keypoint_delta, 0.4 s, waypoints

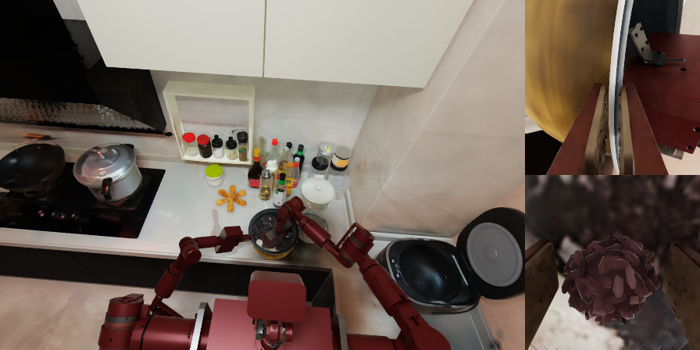R 101 1189 567, -4 100 3, 78 1 62, 47. L -28 1088 540, 85 42 32, 39 -91 15, 4. Camera 1224, 2 77 64, 100 -3 0

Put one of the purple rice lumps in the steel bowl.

R500502500513500511485500489 L500500500498504499502496501
